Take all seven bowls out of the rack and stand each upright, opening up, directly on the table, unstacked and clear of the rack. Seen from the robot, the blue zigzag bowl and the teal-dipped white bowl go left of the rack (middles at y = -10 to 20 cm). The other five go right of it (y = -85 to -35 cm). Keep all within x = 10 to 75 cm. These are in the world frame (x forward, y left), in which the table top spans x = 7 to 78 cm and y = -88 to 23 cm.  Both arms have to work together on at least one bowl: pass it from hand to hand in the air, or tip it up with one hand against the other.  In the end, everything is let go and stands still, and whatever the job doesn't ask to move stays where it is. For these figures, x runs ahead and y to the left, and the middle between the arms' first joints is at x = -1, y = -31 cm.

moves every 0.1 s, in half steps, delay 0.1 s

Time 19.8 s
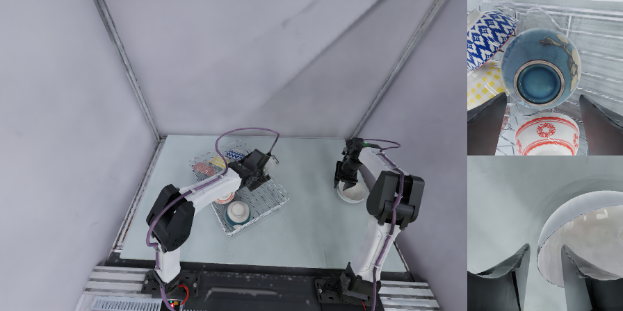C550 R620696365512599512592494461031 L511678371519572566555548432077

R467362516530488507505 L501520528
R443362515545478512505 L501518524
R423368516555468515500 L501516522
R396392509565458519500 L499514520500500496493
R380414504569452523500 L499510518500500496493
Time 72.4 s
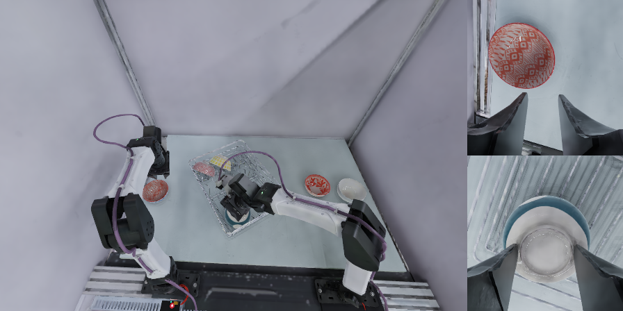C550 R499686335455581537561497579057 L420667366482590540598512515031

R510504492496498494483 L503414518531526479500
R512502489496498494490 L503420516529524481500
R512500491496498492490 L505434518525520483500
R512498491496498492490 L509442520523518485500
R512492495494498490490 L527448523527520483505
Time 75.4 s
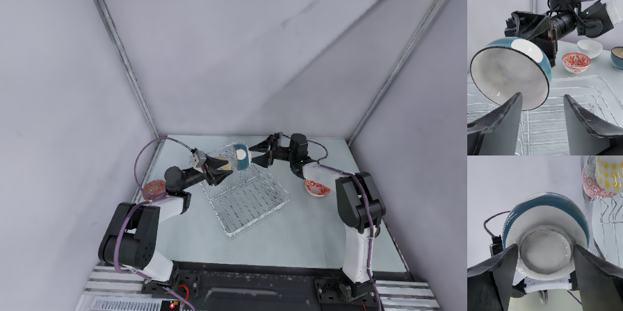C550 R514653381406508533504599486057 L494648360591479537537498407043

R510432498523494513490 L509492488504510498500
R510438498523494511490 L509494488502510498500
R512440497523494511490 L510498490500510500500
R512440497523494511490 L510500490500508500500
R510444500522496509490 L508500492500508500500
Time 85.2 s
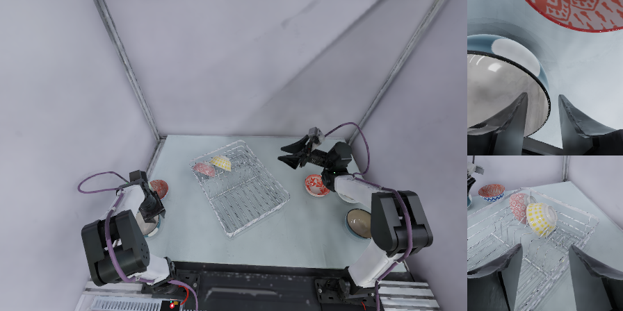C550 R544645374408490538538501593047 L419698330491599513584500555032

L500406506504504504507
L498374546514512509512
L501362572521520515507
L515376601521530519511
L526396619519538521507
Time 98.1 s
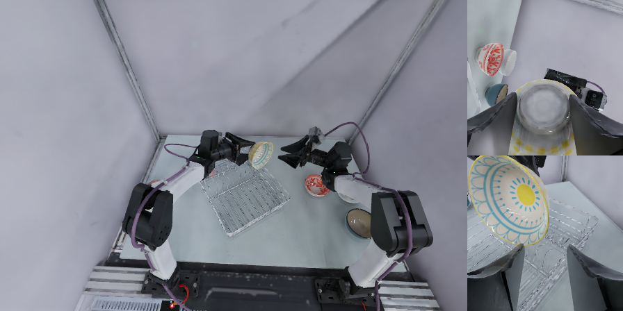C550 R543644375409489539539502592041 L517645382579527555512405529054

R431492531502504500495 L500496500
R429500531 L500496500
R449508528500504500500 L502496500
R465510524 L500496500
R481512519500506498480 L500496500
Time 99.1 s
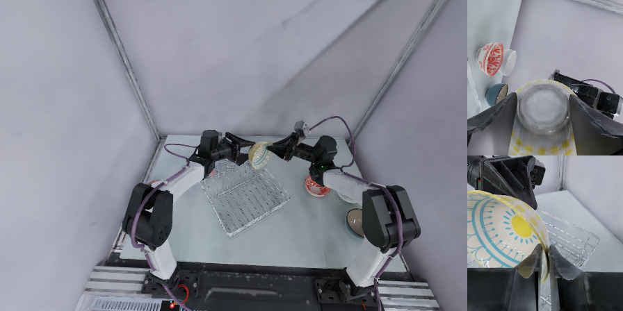C550 R532642380409488540540500592006 L517645382579527555512405529054

R490510504500500498495 L502496500500500498525
R492510502500500498495 L502496498500500498525
R494510500 L502498498500502500523
R498496500 L502506496
R506498492500500500495 L490516502498500510500
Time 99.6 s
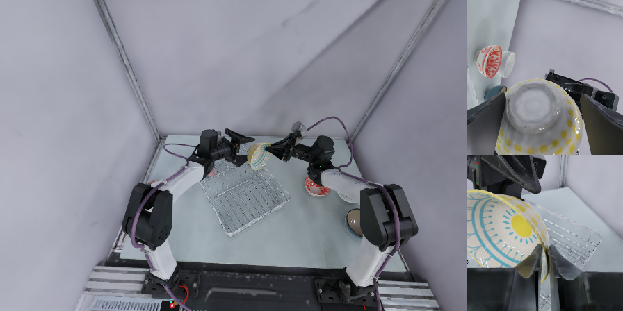C550 R530644380409490539540501592005 L516645383579526556511405528079

R513502483496502498495 L478528511501498516500
R529512469488504495495 L463546526506492536500
R546520454482506493495 L450562540510486552500
R565522433473508489495 L434574555518480577500
R578518422469510485495 L421590564522478595500
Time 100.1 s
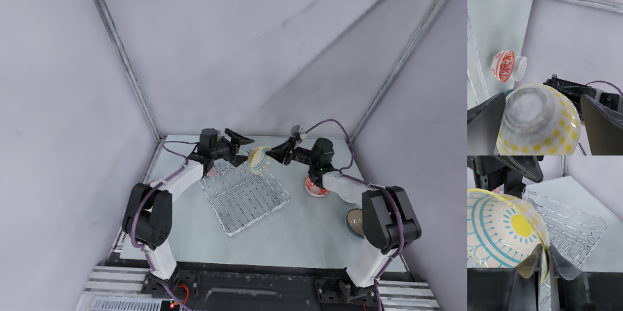C550 R534651375410500543543511590005 L512647387570534563529406519079

R584514420467512484495 L416612552517482615500
R582518418463512482495 L410626536512486630500
R576532418459512480495 L401622515506494640500
R574548418453512480495 L396612493501502646500
R576558414449514478495 L387590475493510648500
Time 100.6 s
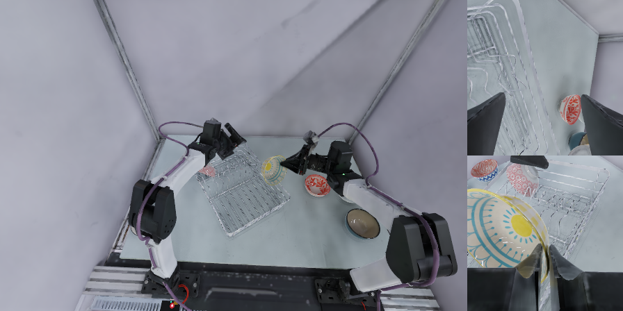C550 R547652365415518550553521582005 L501658395538556574575435510079

R578560410447514478495 L376574468489514651500
R580556406447514478495 L372550464485516647500
R580550404447514478495 L374530460483518645500
R584542402445516477495 L386526461480518631500
R587534400445516477495 L394528465477518619500
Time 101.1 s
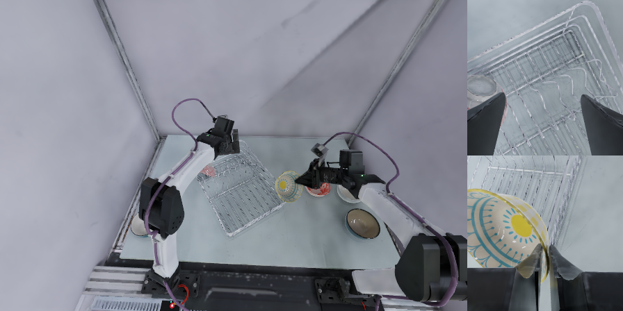C550 R564666350429552547568537563005 L485661394495567574600509499079

R596532401443518475495 L411542470476512597500
R599534399441522473495 L425550475478508579500
R598546405441524473495 L441554479481504557500
R592560414441526475495 L453558478482502543500
R575584430445524481495 L465554478483500531500
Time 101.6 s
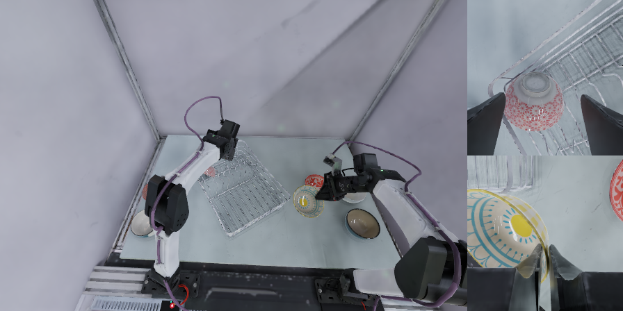C550 R583675336450579534585538538005 L477667392477567570592539492079

R560598447451522484495 L473542481485500525500
R532608458462516492495 L477530485489498521500
R512616459466512498495 L479528483489498519500
R501598470478510503495 L479528483489496519500
R495578480486510507495 L479528483489496517500
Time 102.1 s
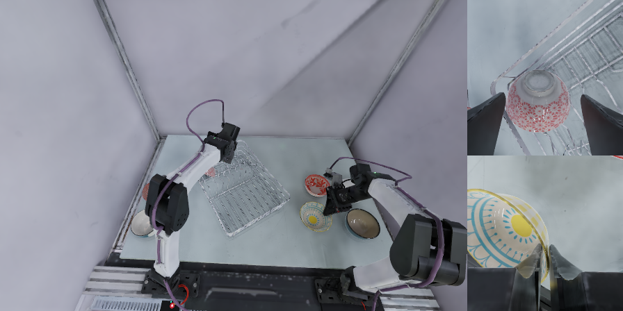C550 R590693329459590517590536525005 L476668392476567570590542491079

R492548490494510508495 L481528483489496517500
R490530492496510510495 L485522483489498513500
R488516491496510510496 L491514484492500508500
R490514490496510510496 L496504490
R489514488496508510496 L500498494
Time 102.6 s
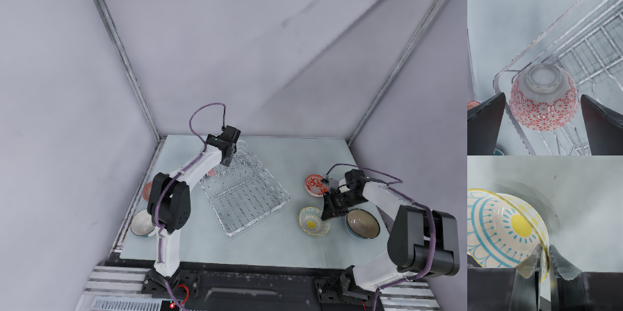C550 R590698329460590516590536523005 L473672390470569566587548490079

R489514488496508510496 L502492500
R491514488496508510496 L504490502
R491514488496508508496 L502490502
R493512488494506506496 L504490502
R497508488494504502496 L502490502
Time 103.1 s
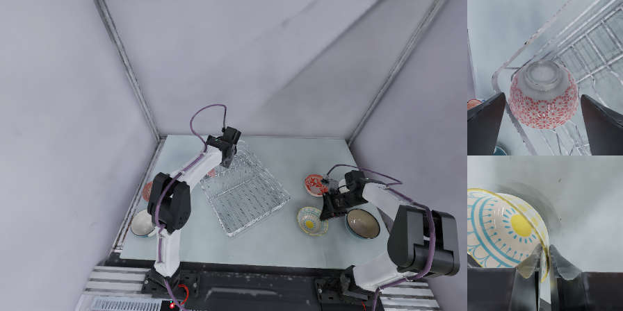C550 R588699329456588518589540521005 L473672390470569566587548489079

R502506490 L502490502
R502506490 L502492502
R502506490 L502492502
R504506490 L502492502
R504506492 L502492502
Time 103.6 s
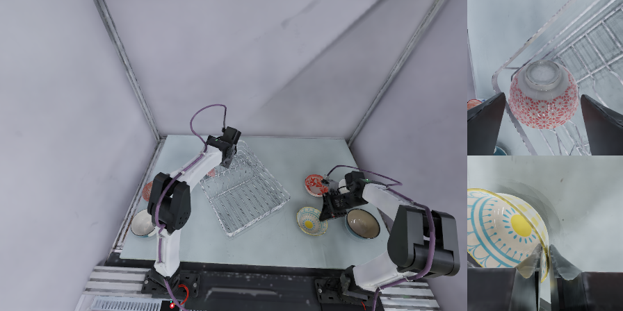C550 R588699329456588518589541520005 L473672390470569566587548489079

R504506492 L502492502
R502506492 L502492502
R504506492 L502492502
R504506492 L502494502
R504506492 L502498502
R504506492
R502506492
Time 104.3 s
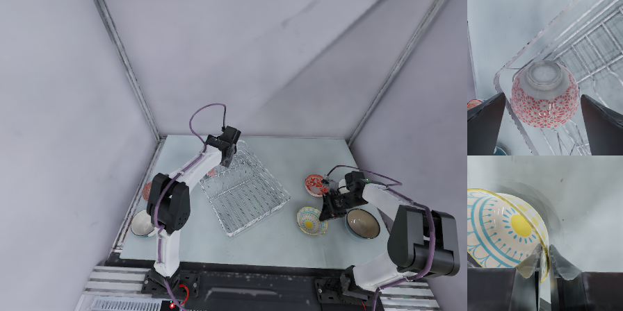C550 R588699329456588518589541520005 L473671390470568567587548490079

R504506492
R502506492
R502504494498500498527 L500506508502502498494
R500502498500500500527 L501508516504502498494
R500500494498500500524 L493524522504502498488
R498492496498498502500 L483540523502502500492
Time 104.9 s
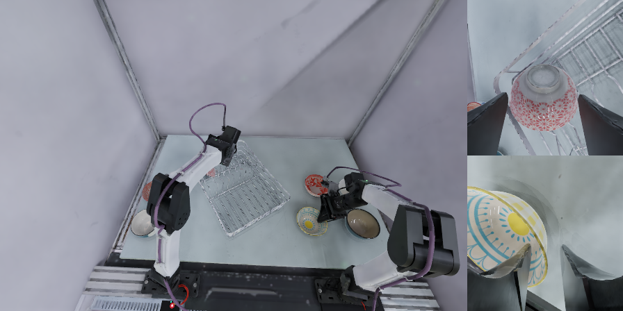C550 R588701327457589516590540519031 L474671392472567569588547491072

R500478490496498504500 L473558523498502502494
R503466484494498504500 L465566524
R506436490500496506505 L461562528
R510408500506496508505 L463564526
R500374534529494511505 L473558521
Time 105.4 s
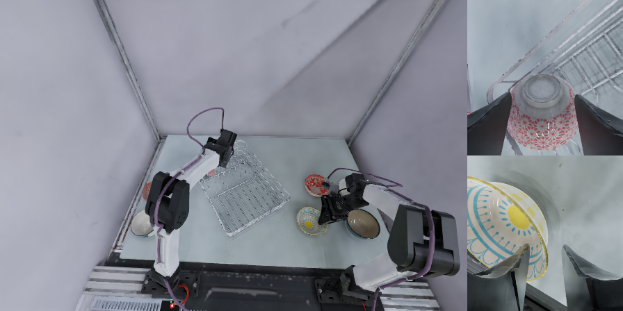C550 R590698326456589513589541517035 L470677394472566570588547490066

R487352557545490516500 L479556519494500502500
R453348576563484523500 L483554513492500502500
R430352589573478529500 L484554511490498502500
R408366592580474534500 L484550507490498502495
R393370601588470536500 L484548505490498504495
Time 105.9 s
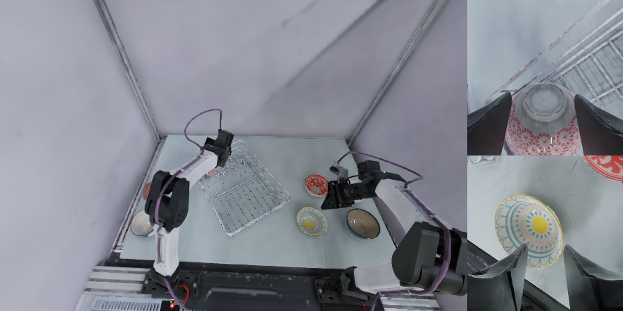C550 R585679337449578536585540534036 L469680397473565571588547490065

R393372601588470536505 L484544503490498502492
R396380593586472536505 L484542505490498502495
R404388583578474534505 L484542503490498502493
R411392576574474533500 L484540503490498504500
R417390570571476529500 L488536503492498502494
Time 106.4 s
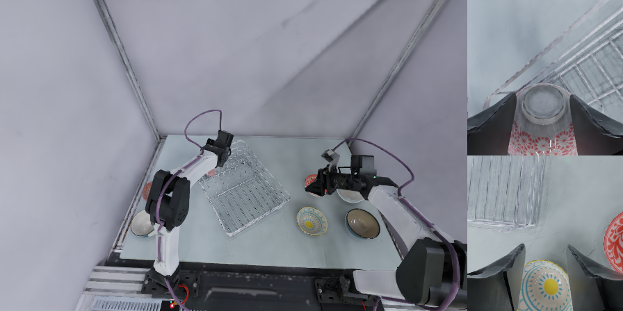C550 R569667352432549554573533560042 L468682397472566569588547490054

R421388564571476527500 L492522502
R425392558569476527500 L498506502498500500494
R428398553565476525500 L502502498
R432404551563478523500 L502502498498500500494
R434408547561478523500 L504502498498500500494
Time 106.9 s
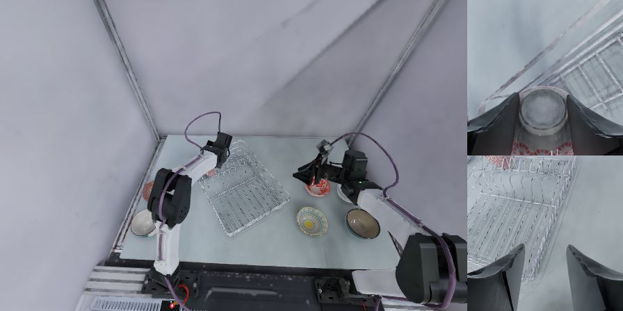C550 R557657363422521559563520575042 L467684397471567568587548489049

R434412541559478521500 L502504496498500500484
R436416537555478519500 L502504494496500500484
R443426531549480518500 L500504492492500502476
R449430526545482516500 L499506488488500505476
R461432522539486512500 L499504486484502507467
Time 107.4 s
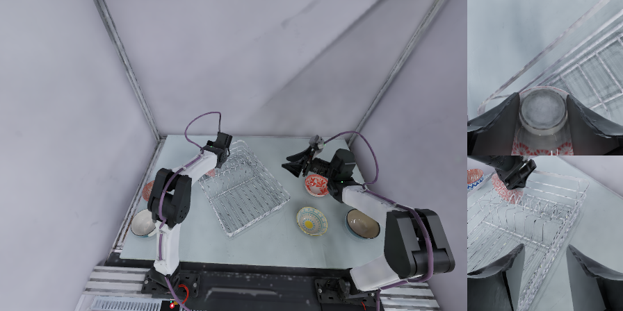C550 R547654371416499554553508584042 L467684398471568567587548488049

R467434518532488509500 L497504484480502511467
R476432509528492507500 L499500486477502513461
R484432507524492505500 L499496486473502515461
R488442503520494503500 L497490486473502515460
R490448502518494503500 L495486486475502515490
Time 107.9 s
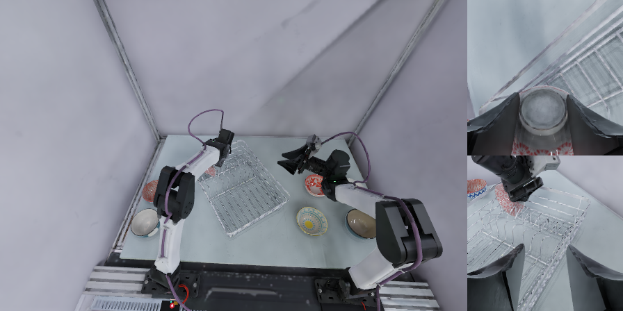C550 R545651373415494552551504586042 L468685398468573560585550483049

R490452502516494501500 L497478488479502515490
R490452502514494501500 L498468492483504513490
R492460502512496501500 L498446492490502510490
R494474498508498502500 L498424492500502506490
R496490496 L498390492512500499490
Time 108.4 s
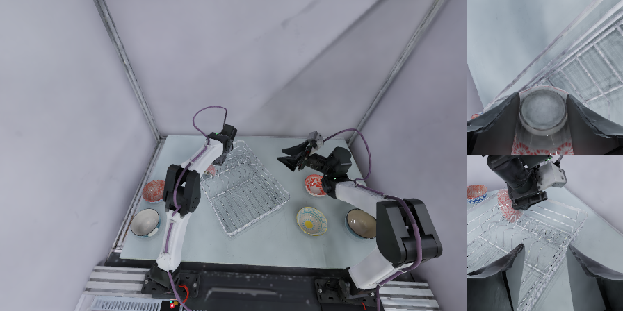C550 R544646374414490549550499587042 L468682399466578552583552477049

R498496498 L502366492520498493490
L512344491531494481490
L524322495542490466490
L548328502551484444490
L573342511557478423490
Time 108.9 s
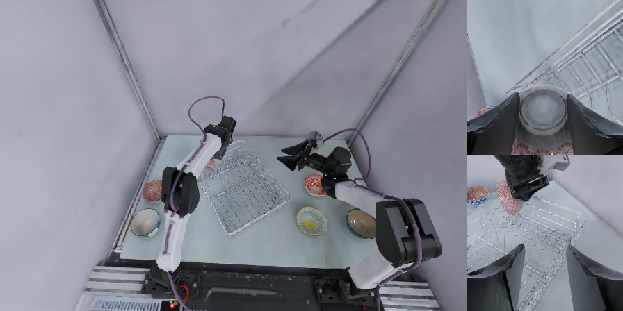C550 R543646373413490549549499587042 L470669399472576558588544485049

L601378517553474401490
L623410524549472386490
L635432518538472374490
L643436513532474364490
L644416505527478359490
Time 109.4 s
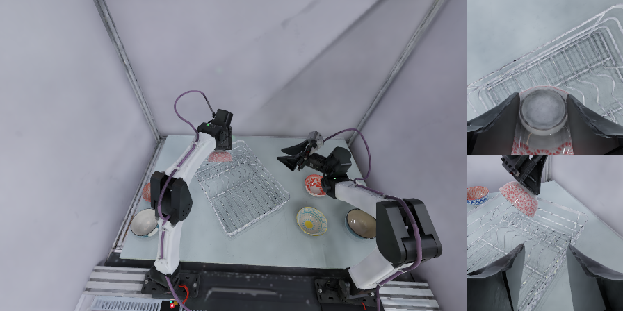C550 R543646373413490549549499587042 L487665400502574567599491507049

L644388497525480355490
L635358486521484351490
L633354470511492349490
L614356453503498358490
L597348441498504364490
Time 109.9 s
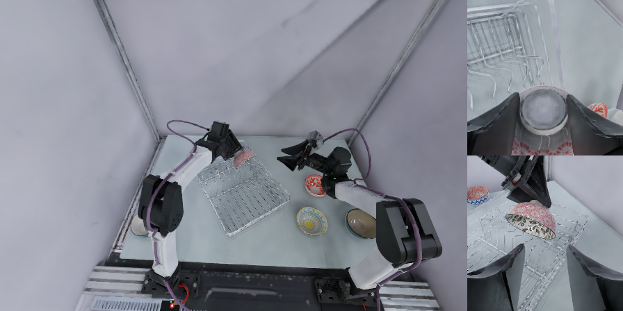C550 R543646373413489549549499587042 L506664394541560568565428524049

L577350436498506380490
L563350435501510394490
L548360446506510418490
L534374456511510437490
L523384473516508455490
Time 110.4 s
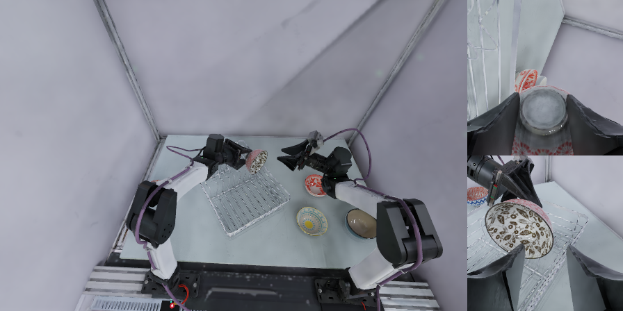C550 R543645373413489549549498587042 L515658385565543562523410538049

L517392479520506467490
L513400485521506475490
L511404485523506481490
L509408486523506483490
L509410486523506485490
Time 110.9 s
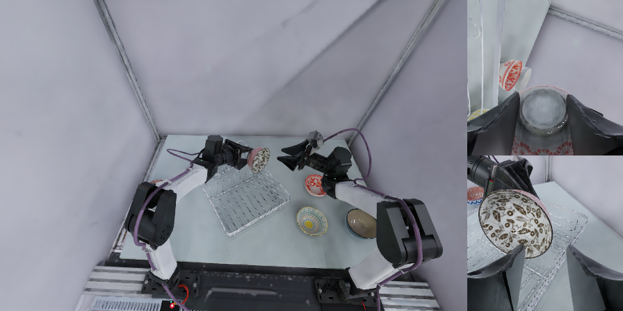C550 R543645373413489549549498587042 L516656384569539562517409538049

L507416488521504485490
L508436490518504489490
L508466496510502494490
L506498500
L506516502
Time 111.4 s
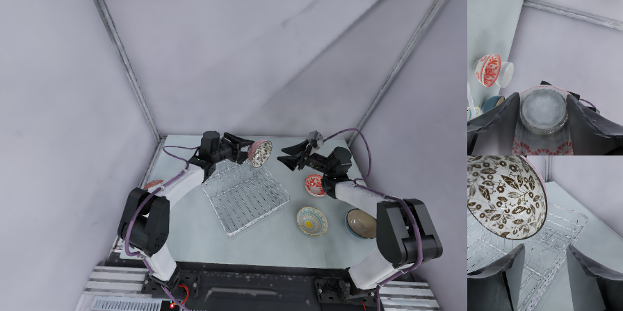C550 R543645373413489549549498587042 L516643382572526564510404528049

L502518502
L500518504
L500518504
L498518504
L500516504
L498516504
L498514504
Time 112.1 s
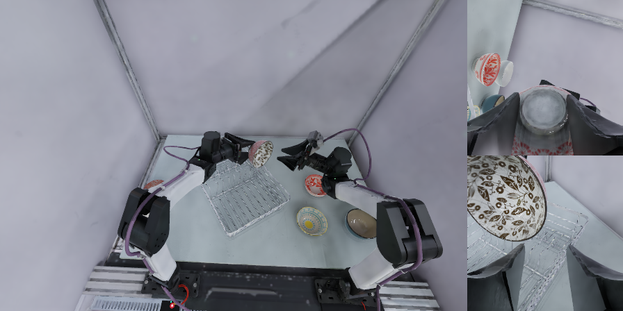C550 R543645373413489549549498587042 L517643382573527563510405528049

L498510504
L498506502
L498504502
hold
hold
hold
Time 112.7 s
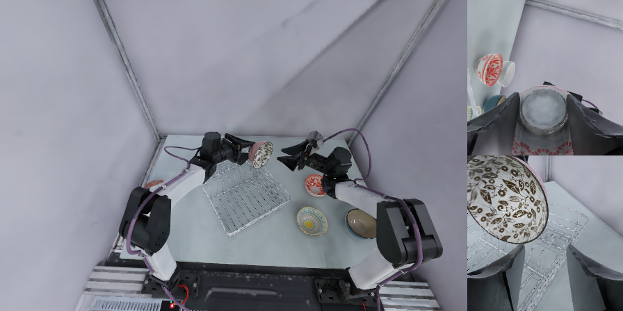C550 R543645373413489549549499587042 L517645382572528563511405529049

hold
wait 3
R492498506
R483498515498502500500
R463490524498502500493
R448482536500504500493
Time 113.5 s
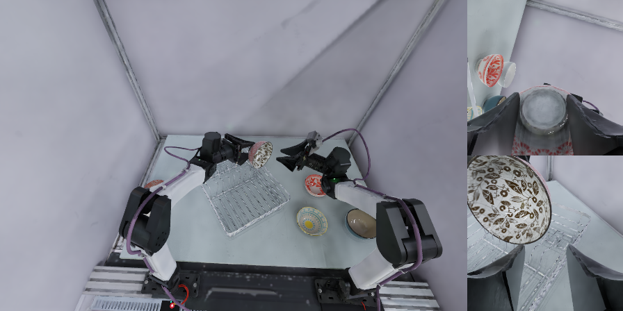C550 R540645373413490548548500588039 L517645382572528563511405530049

R440474547504504502494
R440478553504504500500
R458490548
R472494541502506500500
R487496533504506500479
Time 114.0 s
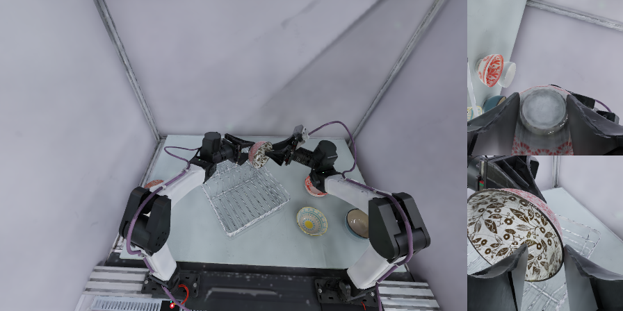C550 R530642377412489547547501588033 L517645382572528563511405530049

R495498528506506500479
R499498524506504498470
R493496512506498498483
R490496508504496498491 L500496502
R486494505506494498500 L500496502
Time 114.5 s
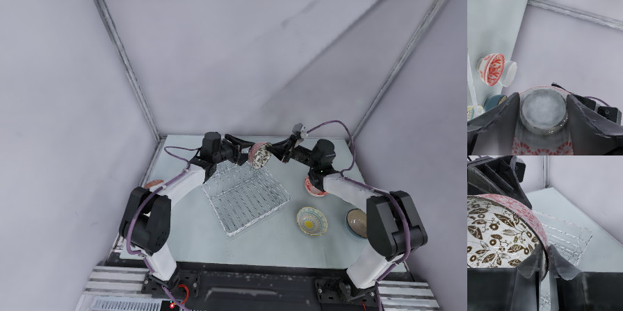C550 R531642380415490551551501586005 L517645382572529563511405530049

R488496505506494498500 L500496500502500500527
R490496500506496498500 L502496498502502500527
R492496498504496498496 L504498496502504500526
R500488500 L504502494
R514490497500502502496 L492504496502502504500
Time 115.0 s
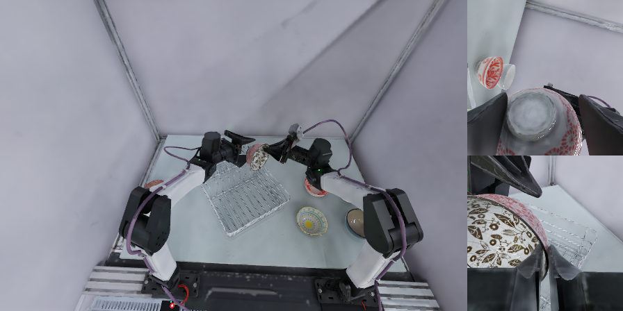C550 R528644380412491547548499588005 L516645383571527564511405529075

R522496493496504500496 L478504499504500508500
R537510486486510497496 L451502488513494517500
R553524482474514493496 L425500479521488525500
R571538479461522488496 L394494453532480539507
R587546484451528484496 L369482438540472546507
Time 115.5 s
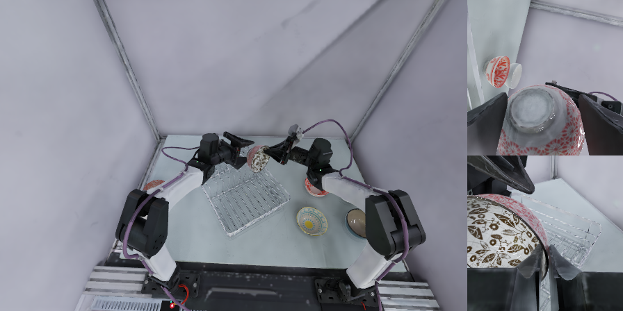C550 R531647378413498549549506587005 L511645379569528566517404522077

R592556494443536481496 L364490420543470554507
R592566502437540479496 L366508408541468556500
R590570508431542475496 L380534417531470555500
R593562512431542475496 L391552429522470551500
R595560512431544473496 L414556454512474541500
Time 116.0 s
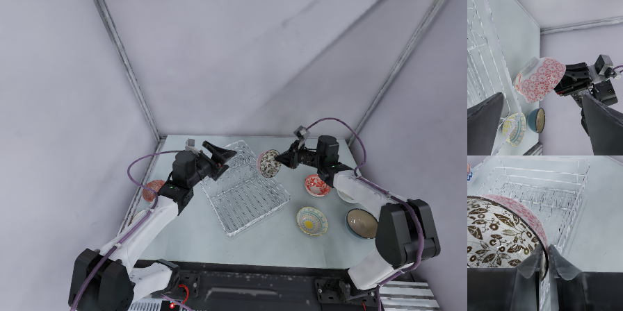C550 R544656378425529559566527570005 L492638360554519582538408496083

R597576510425544471496 L430558469506478534500
R598594505417544470496 L451554488497482524500
R598600501415544470496 L464550500493486518500
R598590499417544470496 L470546505491488514500
R596580496421544472496 L474544505491490512500
